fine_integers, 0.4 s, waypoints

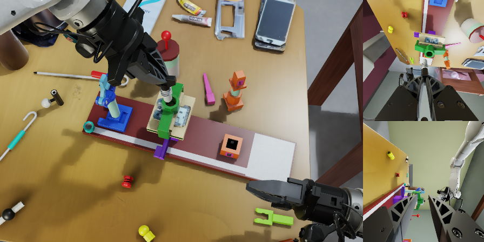R 283 -68 159, 12 99 7, -7 -7 100, 25. L 417 109 267, -15 -59 -79, 99 -7 -14, 9. Camera 92 42 834, 40 4 -91, 11 -99 0
28250,-6835,15917,571,20532,22021,2538,41737,10901,26665,19298,18770,-7863,937

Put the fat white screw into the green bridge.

28229,-6809,15921,556,20527,22043,2629,42131,10150,25755,20883,17809,-5754,0
